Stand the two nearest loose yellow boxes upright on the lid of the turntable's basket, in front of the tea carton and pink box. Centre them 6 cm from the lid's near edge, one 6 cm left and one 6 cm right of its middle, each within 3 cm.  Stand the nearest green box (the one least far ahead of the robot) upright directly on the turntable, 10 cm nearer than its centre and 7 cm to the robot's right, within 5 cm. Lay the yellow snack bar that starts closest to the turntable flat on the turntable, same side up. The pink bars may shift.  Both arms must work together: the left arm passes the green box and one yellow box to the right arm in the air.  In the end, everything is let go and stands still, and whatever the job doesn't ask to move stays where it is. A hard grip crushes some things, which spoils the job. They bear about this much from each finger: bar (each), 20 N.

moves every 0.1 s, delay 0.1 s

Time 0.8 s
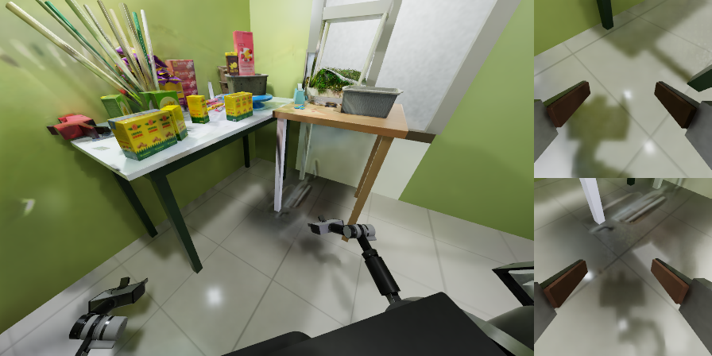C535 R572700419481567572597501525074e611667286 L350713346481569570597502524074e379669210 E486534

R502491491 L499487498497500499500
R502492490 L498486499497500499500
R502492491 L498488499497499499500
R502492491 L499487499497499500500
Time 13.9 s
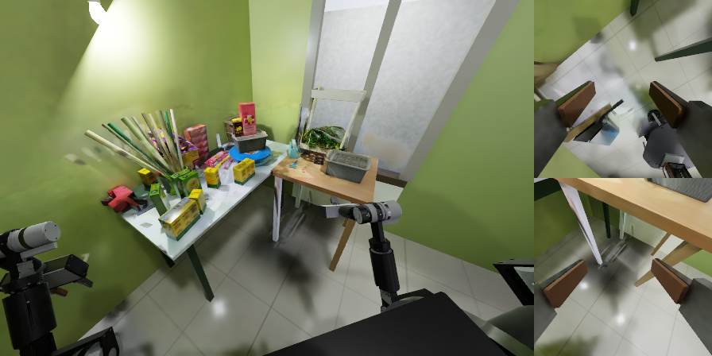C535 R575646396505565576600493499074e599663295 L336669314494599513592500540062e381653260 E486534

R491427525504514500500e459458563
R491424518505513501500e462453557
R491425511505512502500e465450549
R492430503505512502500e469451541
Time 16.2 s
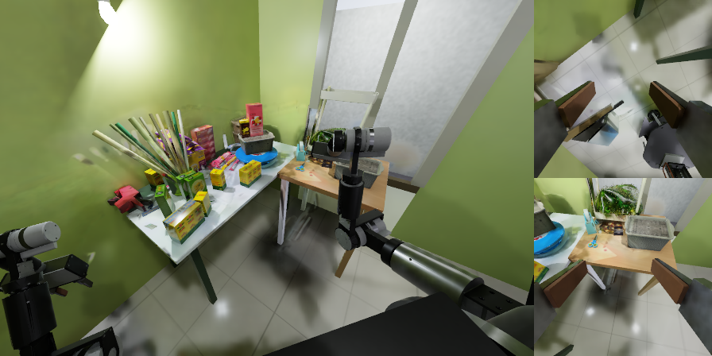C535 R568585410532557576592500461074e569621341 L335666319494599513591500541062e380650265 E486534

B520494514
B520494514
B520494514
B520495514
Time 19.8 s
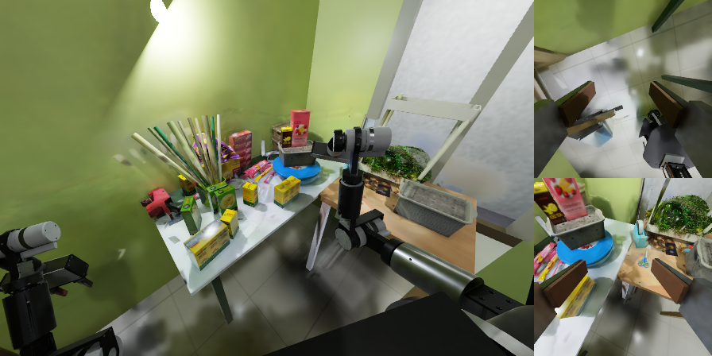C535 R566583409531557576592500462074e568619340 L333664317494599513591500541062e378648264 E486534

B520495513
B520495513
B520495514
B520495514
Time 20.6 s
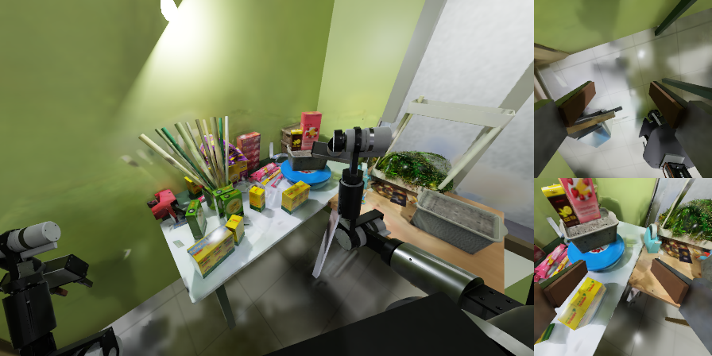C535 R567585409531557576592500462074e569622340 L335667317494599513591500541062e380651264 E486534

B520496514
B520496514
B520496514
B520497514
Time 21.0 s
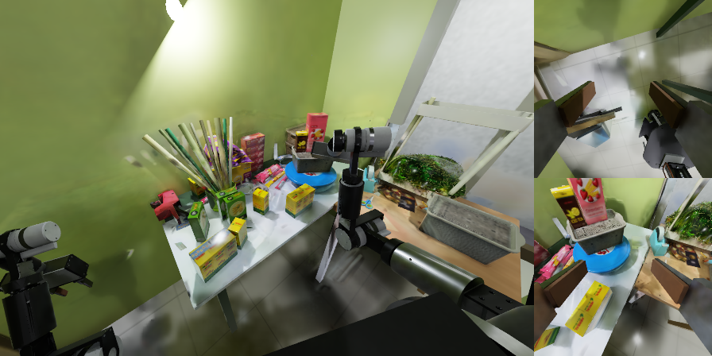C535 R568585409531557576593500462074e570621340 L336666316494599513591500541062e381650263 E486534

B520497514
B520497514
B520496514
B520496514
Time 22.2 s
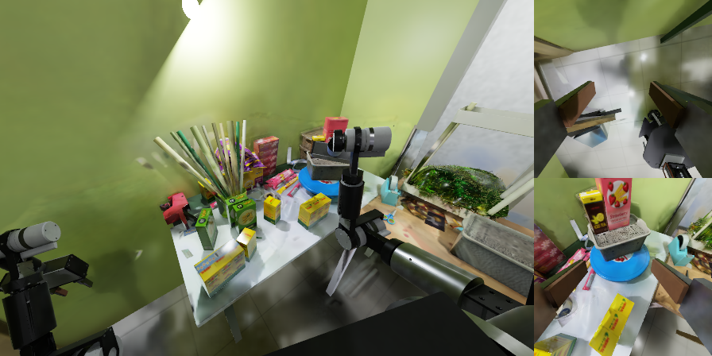C534 R570586408532557576592500461074e571622340 L337667319494599513592500540062e381651265 E486534

B520496514
B520497514
B520497514
B520497514
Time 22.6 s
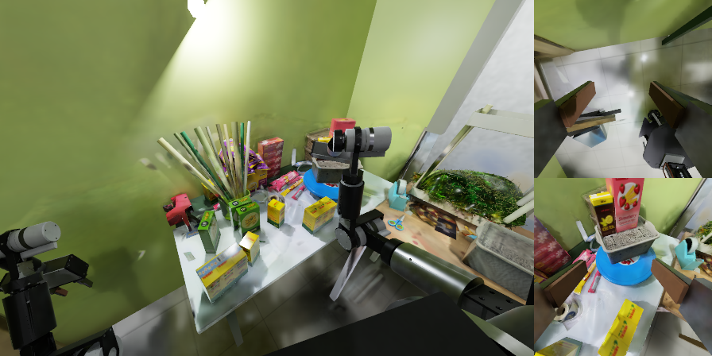C535 R570586409533557575592500460074e570622340 L336667322495599513592500539062e380651268 E486534

B520496514
B520496514
B520496514
B521496514
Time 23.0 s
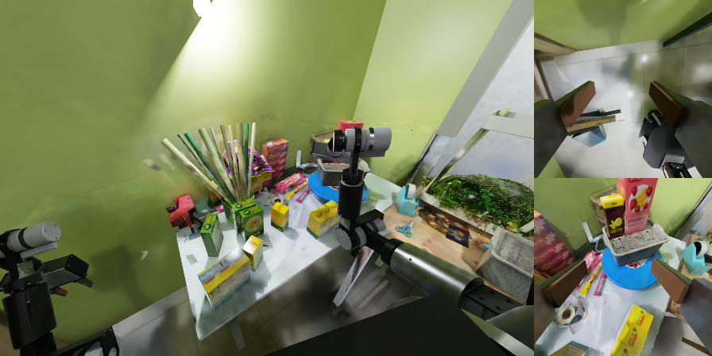C535 R567586411531557576593500462074e570622343 L336667318494599513591500541062e381651265 E486534

B521496514
B521496514
B515497510
B510498506
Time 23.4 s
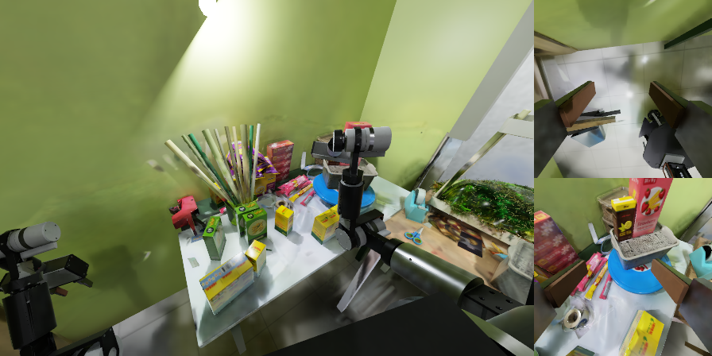C534 R569585408532557576592500461074e570621339 L335666319494599513592500540062e380650265 E486534

B506499504
hold
hold
hold
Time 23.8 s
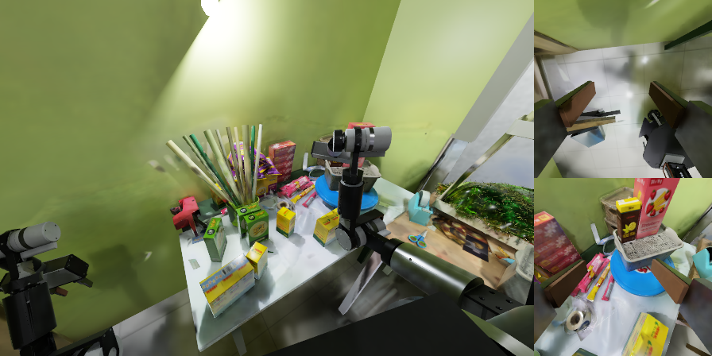C535 R568587407531557576593500463074e570623338 L336668313494599513591500542062e382652260 E486534

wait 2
R497502503499501501500e499498500
R488510510498501501500e498499500
R478522517496501502500e498500499
R470534521494502504500e497500499
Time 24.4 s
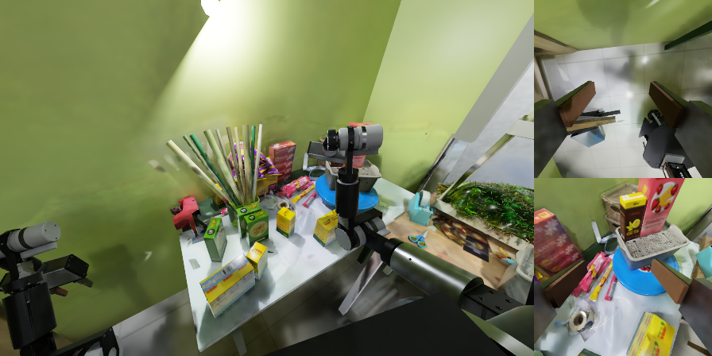C535 R564590410531559574592501461074e569622338 L336668313494599513591500542062e382652260 E486534

R465545523492504504500e497500498
R464556522491505505500e496500498
R465563518491506505500e496501498
R469569513490508505500e496500498
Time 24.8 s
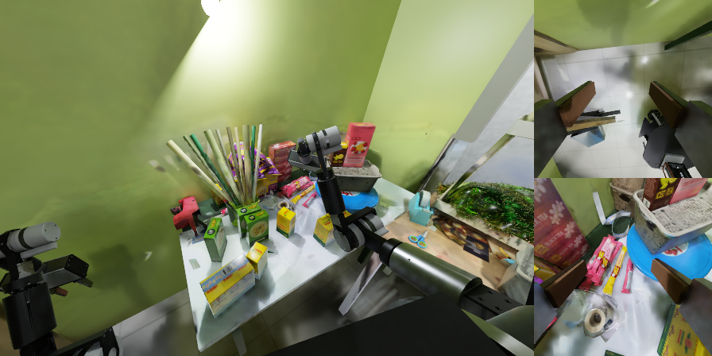C535 R548612420530570564589503455074e568623338 L336668313494599513591500542062e382652260 E486534

R475569507490509505500e496500498
R481564501491510504500e496500498
R487555497492509503500e497500499
R492542496494507502500e498500499
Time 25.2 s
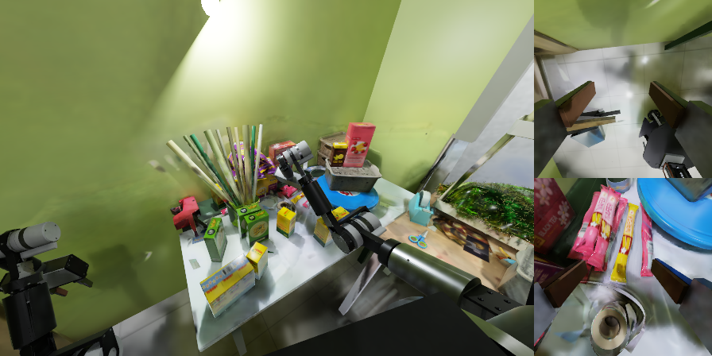C535 R538642422533581549582502442074e567623337 L336668313494599513591500542062e382652260 E486534

R497524497497505501500e499500499
R499508499e500500500
hold
hold
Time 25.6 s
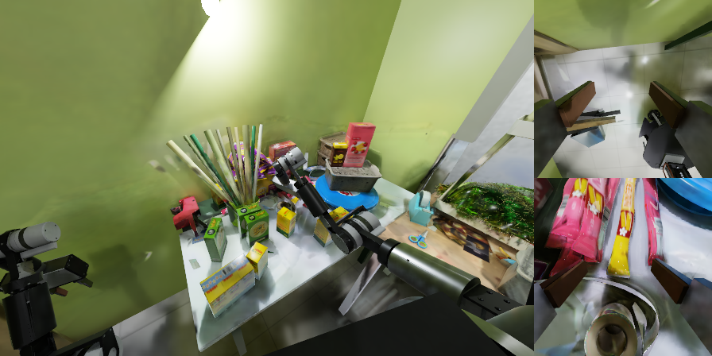C535 R536651421535583543578500438074e566623337 L336668313494599513591500542062e382652260 E486534

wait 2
R504502504498501502495
R508504507496503504495
R510503508495504504493
R510503508495504504493
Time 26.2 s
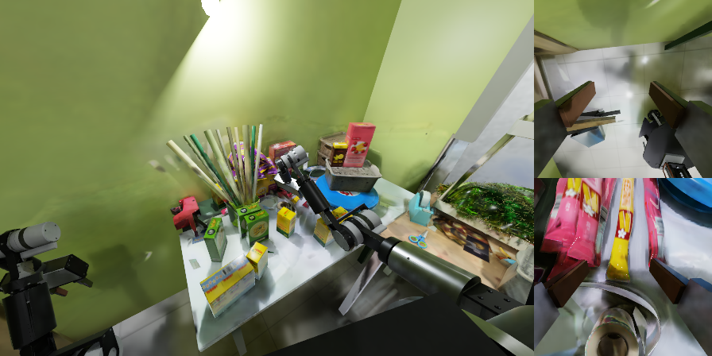C535 R539652423533586539576500435069e567621338 L336668313494599513591500542062e382652260 E486534

R509504508495505505493
R509504508495505505493
R510503508495504504493e498489505
R510503509495504504493e498489505
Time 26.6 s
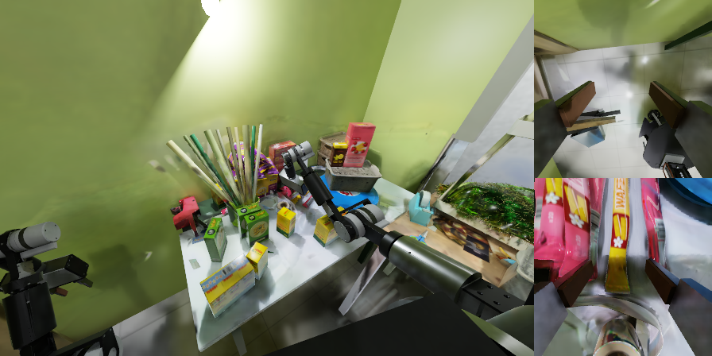C535 R543654427529591530571500430059e568616342 L336668313494599513591500542062e382652260 E486534

R507506507496503504493
R507507507497502503493
R506509506499501502494
R505510504
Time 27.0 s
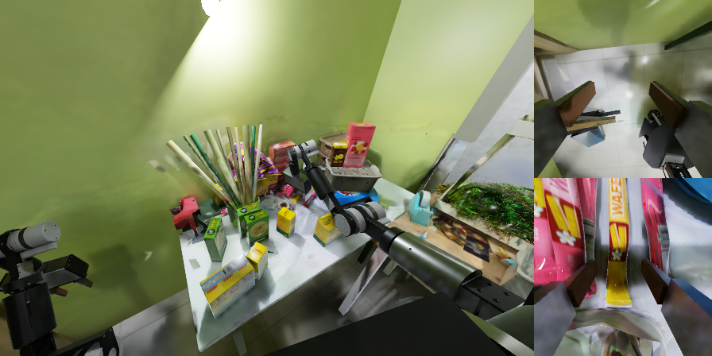C535 R546656430525594524569500427049e569612344 L336668313494599513591500542062e382652260 E486534

R504511503
R503510503
R502507501499500500495
R501505500499500500495e494500497
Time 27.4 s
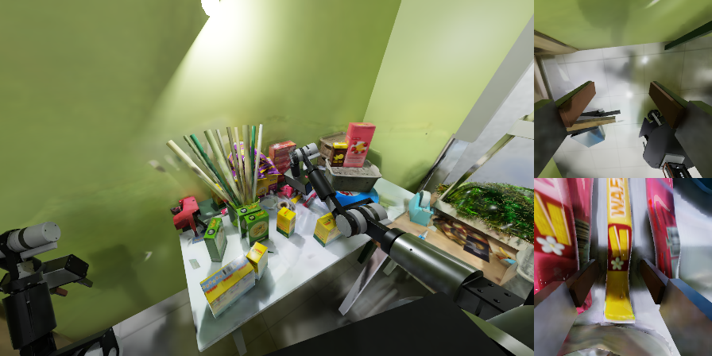C535 R547661432525594524569500427046e570613344 L336668313494599513591500542062e382652260 E486534

R501503501500500500493e494500497
R499502499500500500493
R500500500500500500493
R500500500500500500493
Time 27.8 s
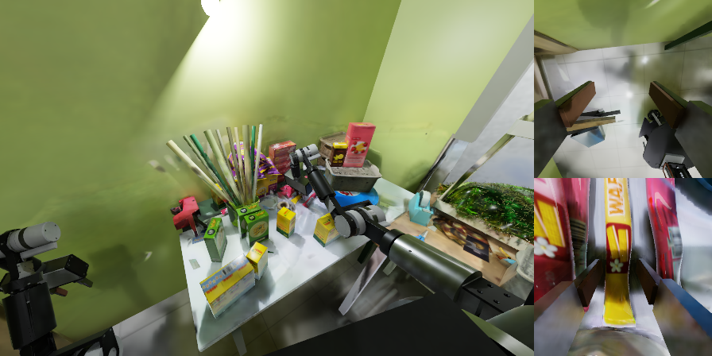C535 R548661432525594524569500427038e569614343 L336668313494599513591500542062e382652260 E486534

R500499499500500500493
R500499499500500500493
R500500500500500500495
R500501500500500500495
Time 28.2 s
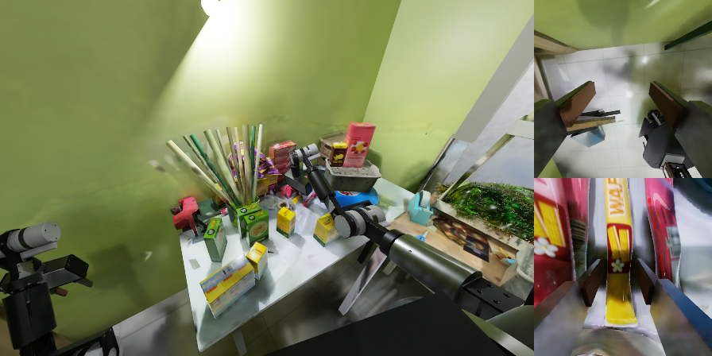C535 R548661432525594524569500427035e569613344 L336668313494599513591500542062e382652260 E486534

R499495499498500502507
R497489497496500504500
R497488498496500505500
R497489498496500505500
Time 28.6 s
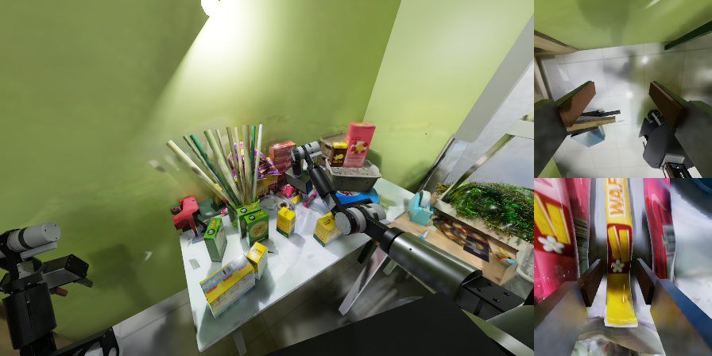C535 R547659431521596520569500427035e569611345 L336668313494599513591500542062e382652260 E486534

R495490496497499503500
R493491495497498503500
R491493494498498503500
R491494494499498501500
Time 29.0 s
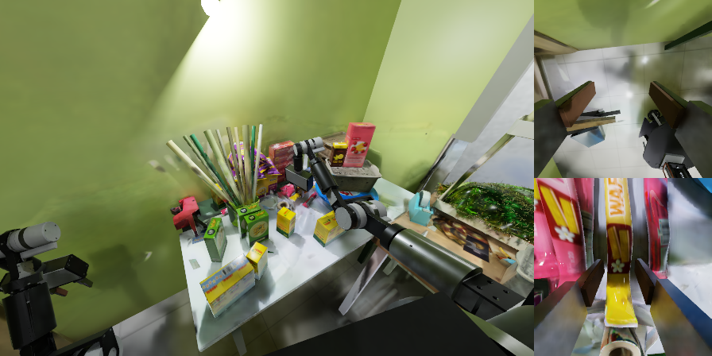C535 R544655429516598515570500428035e569608346 L336668313494599513591500542062e382652260 E486534

R491495493499496501500
R491494493499495501500
R492495494500493500500e491503493
R492494494501492500500e490505492
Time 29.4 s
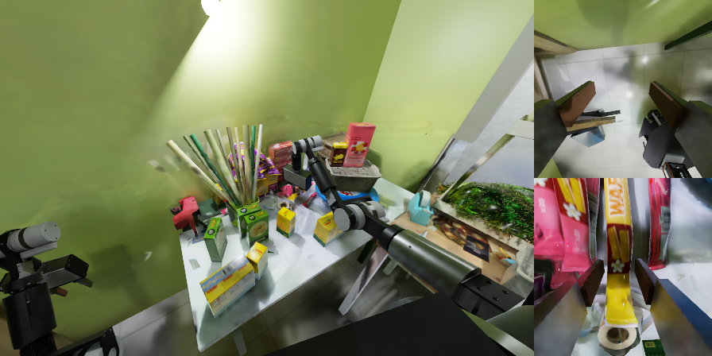C535 R541652426514598515575500433035e567609345 L336668313494599513591500542062e382652260 E486534

R492493493501492499500
R494492495502491498500
R497490495503491498500
R500489496504492498500
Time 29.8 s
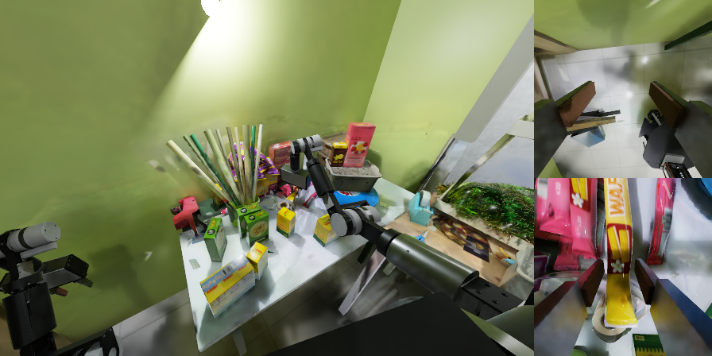C535 R538648423513597519583500444035e565612342 L336668313494599513591500542062e382652260 E486534

R501490497505493498500
R501490496505493497500
R502489496504493497500
R502489497504493497500
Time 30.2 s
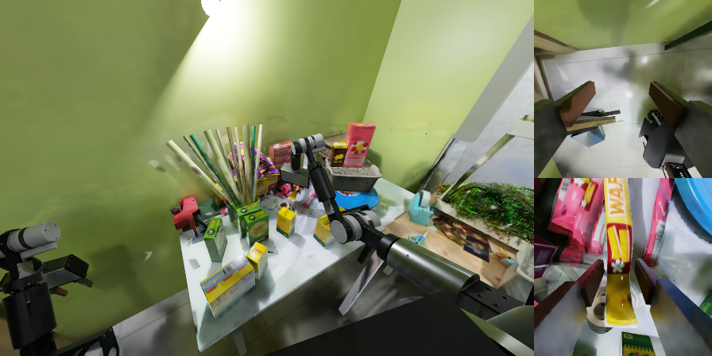C535 R538644421514595528589500454035e565616340 L336668313494599513591500542062e382652260 E486534

R501494499503497498500
hold
hold
hold
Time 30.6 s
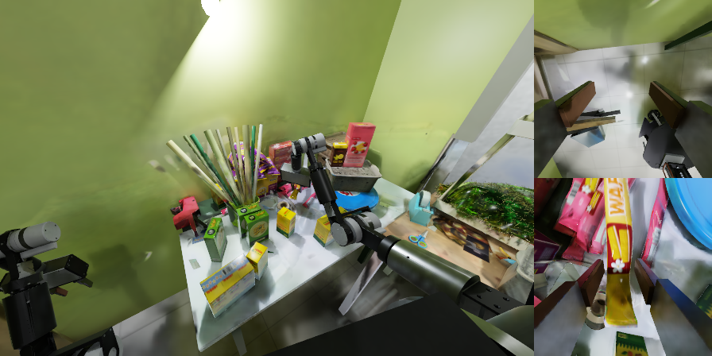C535 R539641421515594531591500458035e566618339 L336668313494599513591500542062e382652260 E486534

R506500498500495500500
R512500497500491500500
R513500497500492500500
R508500498500495500500
R508500498500494500500
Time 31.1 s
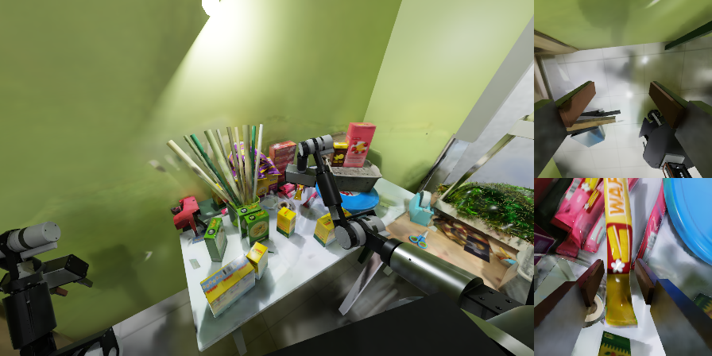C535 R543641420512594533595500468035e570622339 L336668313494599513591500542062e382652260 E486534

R512500496500492500500
R514500496500492500500
R508500498500495500500
R508500499500495500500e502505496
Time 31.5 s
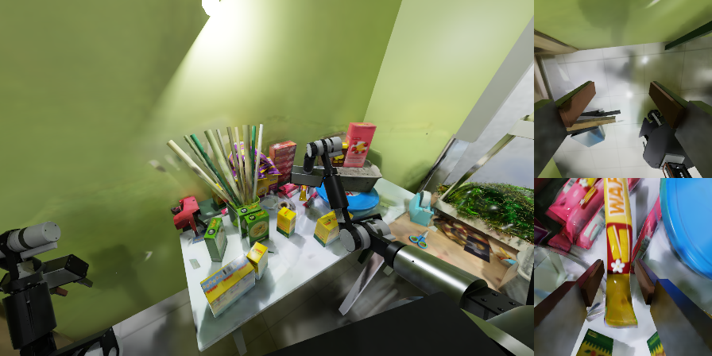C535 R547641418508594534598500478035e574626338 L336668313494599513591500542062e382652260 E486534

R512500497500491500500e505507496
R513500496500491501500
R508500498500495500500
R508500498500495500500
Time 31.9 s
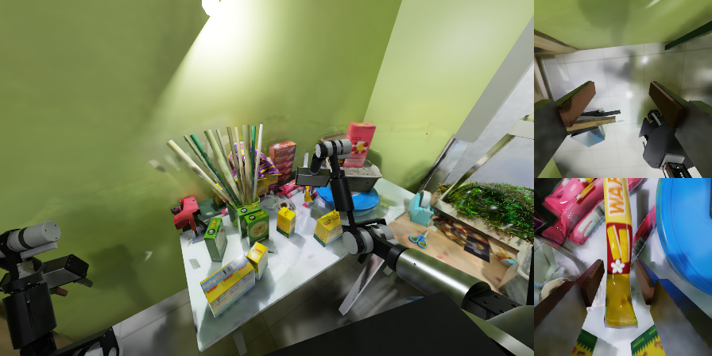C535 R552641417504594534599500490035e578628337 L336668313494599513591500542062e382652260 E486534

R512500497500492500500
R514500497500491500500
R508500498500494500500
R508500498500495500500
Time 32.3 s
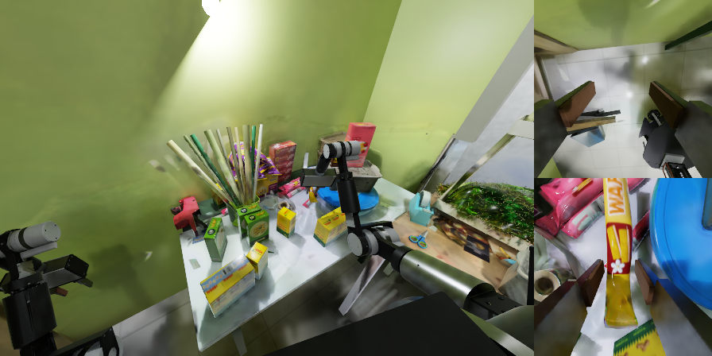C535 R556641416500594535600500501035e583631337 L336668313494599513591500542062e382652260 E486534

R512499496500492500500
R514500496500491500500
R508500498500495500500
R508500499500495500500e503502499
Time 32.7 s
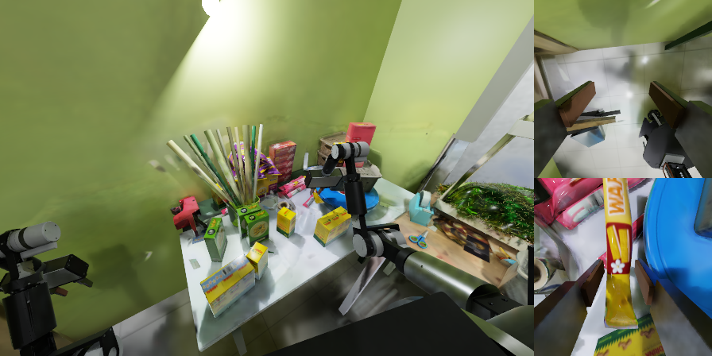C535 R561641415496594534599500512035e587632337 L336668313494599513591500542062e382652260 E486534

R512500497500491500500e507503499
R513500496500491500500
R508499498500495500500
R509499498500495500500
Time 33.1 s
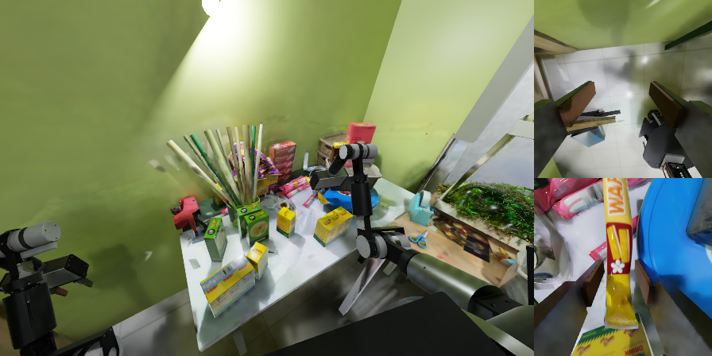C535 R565641414492594534597500523035e591634337 L336668313494599513591500542062e382652260 E486534

R512500497500492500500
R513500497500492500500
R508500498500495500500
R509500498500494500500
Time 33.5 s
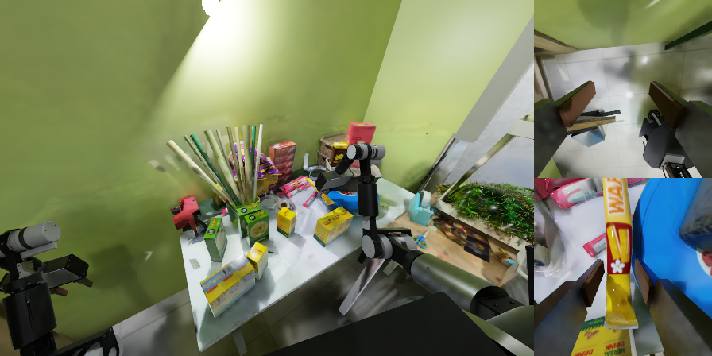C535 R569641412488594533594500534035e596635337 L336668313494599513591500542062e382652260 E486534

R512499496500491500500
R514499496500492500500
R508500498500495500500
R508500498500495500500
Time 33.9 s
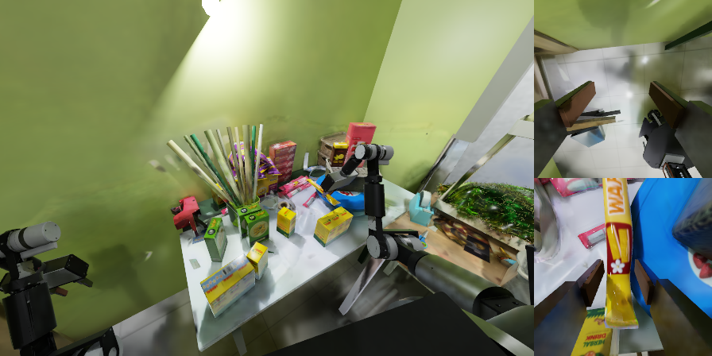C535 R574641411485594531590500544035e601635337 L336668313494599513591500542062e382652260 E486534

R512500497500492500500
R514500497500491500500
R509500498500495500500
R508500498500495500500
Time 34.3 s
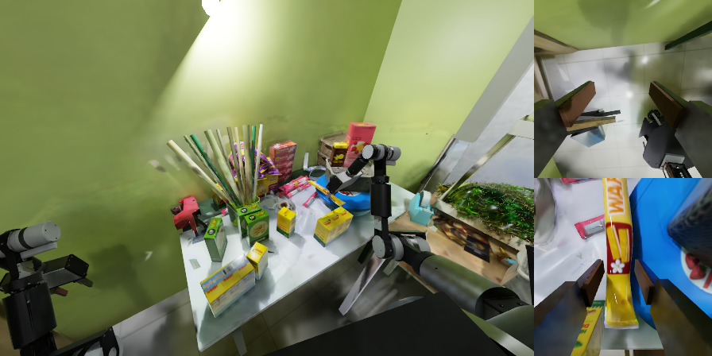C535 R578641410481594529584500554035e606635337 L336668313494599513591500542062e382652260 E486534

R511499497500491500500
R514499497499491500500
R509500498499495500500
R508500498500496500500
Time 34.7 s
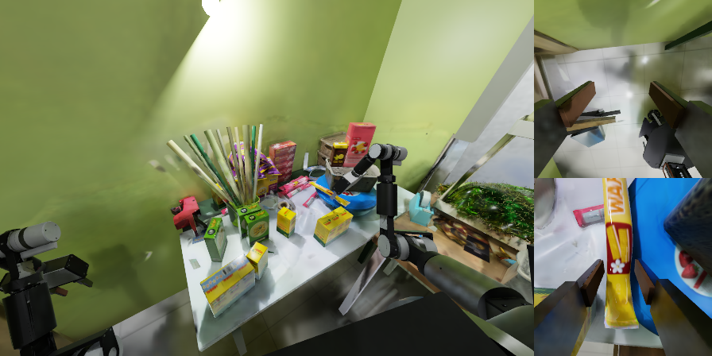C535 R583641409478594526578500563035e611635337 L336668313494599513591500542062e382652260 E486534

R512501497500494500500
R513501497500494500500
R512502498500496500500
R512502498500497500500
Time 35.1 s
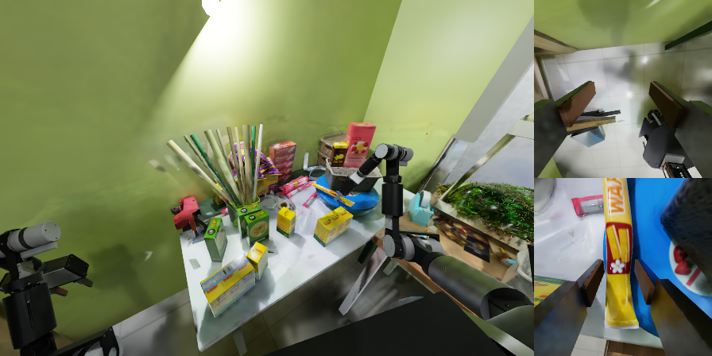C535 R587641407476594524572500569035e615635337 L336668313494599513591500542062e382652260 E486534

R512503498500497500500
R512503498500497500500
R511504499
R510506500
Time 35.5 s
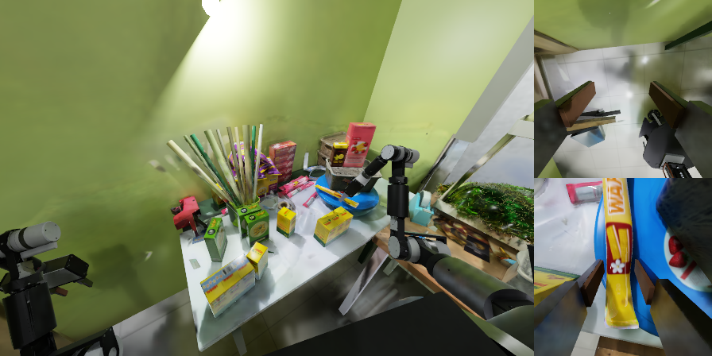C535 R593642407475594523569500572035e619636336 L336668313494599513591500542062e382652260 E486534

R506508501
R504509502
R502505501500499500514
R500501500500499500513
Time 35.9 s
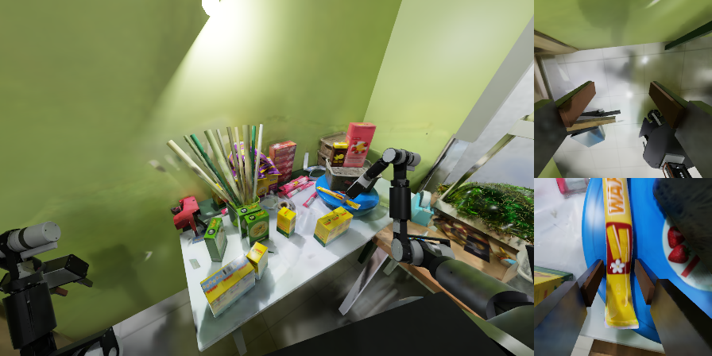C535 R595645407475594523569500573040e621637335 L336668313494599513591500542062e382652260 E486534

hold
hold
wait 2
R500494498
R499489497
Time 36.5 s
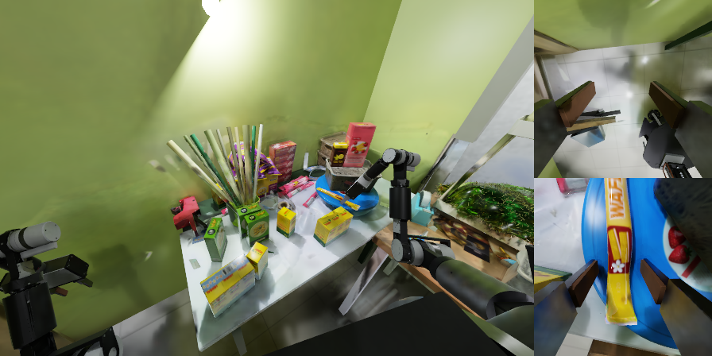C535 R595645407475594523568501573048e621637335 L336668313494599513591500542062e382652260 E486534

R499488497
R499488497
R498487496
R498487496
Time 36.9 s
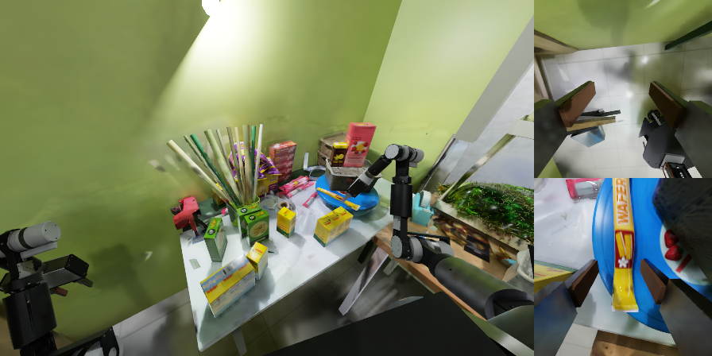C535 R595640405475594523568501573048e620635337 L336668313494599513591500542062e382652260 E486534

R498488496
R497489495
R497489495500500500507
R497489495500500500507
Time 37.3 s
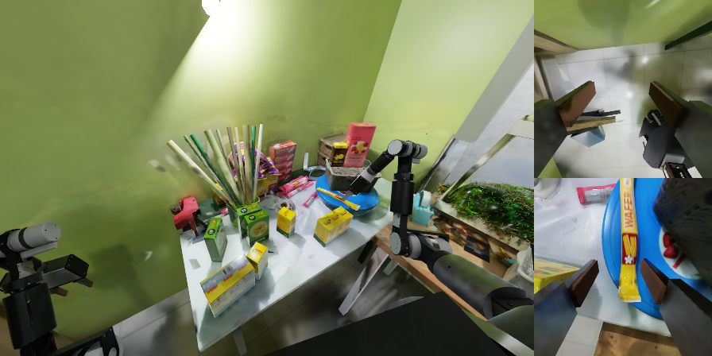C535 R594635403475594523568501573051e620633338 L336668313494599513591500542062e382652260 E486534

R497488495501500500505
R497488495
R499494497
hold
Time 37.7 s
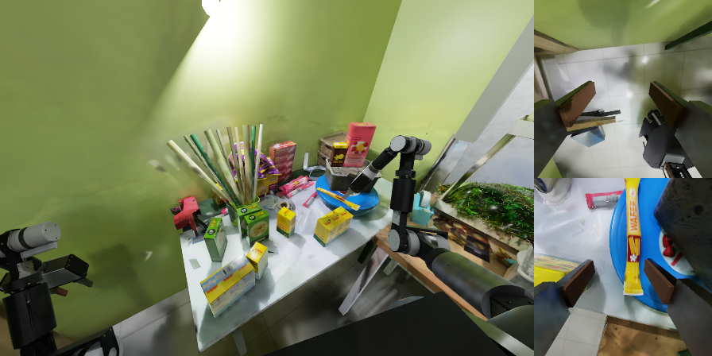C535 R593631401475594523568500573058e619631340 L336668313494599513591500542062e382652260 E486534

hold
hold
R491500499e495501500
R466501495503501501500e485506497
R437501488507500502500e474513492
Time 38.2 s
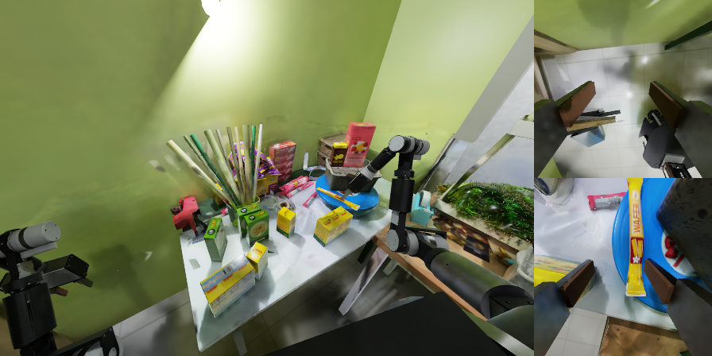C535 R588631400475594525569499573058e616632339 L336668313494599513591500542062e382652260 E486534

R415501477508498504500e464517488
R402499465508496507500e459517485
R401496454507495509500e460517482
R410494448506494510500e463514482
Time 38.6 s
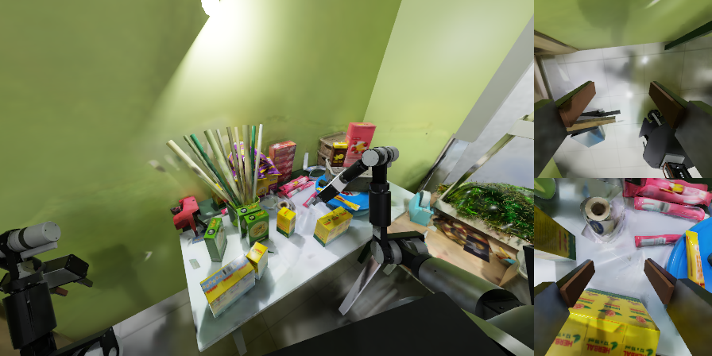C535 R551630388466587535567497574058e602639334 L336668313494599513591500542062e382652260 E486534

R430493452504495509500e471511484
R460495468502497506500e483506490
R485498487501498502500e494502496
R498500498
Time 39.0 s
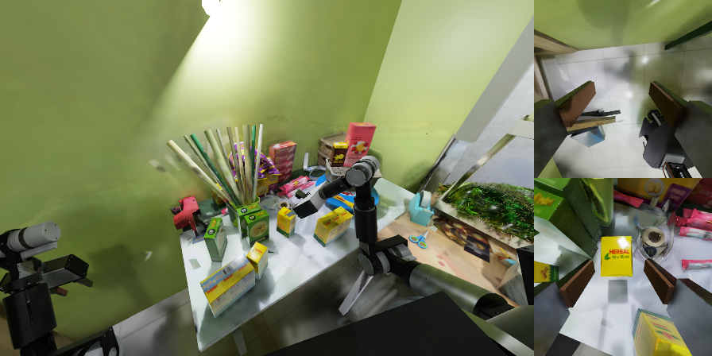C535 R526628371454581537563500578058e591643328 L336668313494599513591500542062e382652260 E486534

hold
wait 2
R496503503501500501506
R492507505501500502506
R493510504501500502500
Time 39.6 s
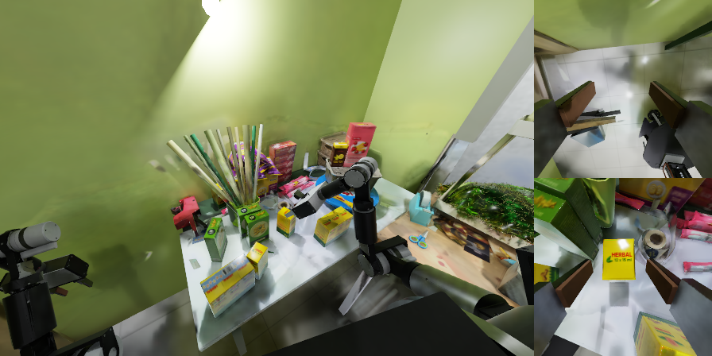C535 R524628372453580537562500578062e591644327 L336668313494599513591500542062e382652260 E486534

R495511503
R498513501
R500513500
R500513500
